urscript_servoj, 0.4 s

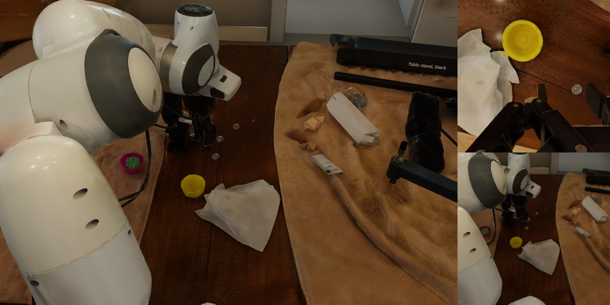R joints 17 34 -42 -106 29 129 49, 603 -224 122, 2 1 -100, 100 5 2, 49. Camera -206 -37 892, 68 -21 -70, -31 -95 -2
servoj([0.2954, 0.5874, -0.7322, -1.8468, 0.5113, 2.2585, 0.8515])
rq_move(113)

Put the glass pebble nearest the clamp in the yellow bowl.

servoj([0.1675, 0.7862, -0.6607, -1.6447, 0.5650, 2.2311, 0.8367])
rq_move(112)
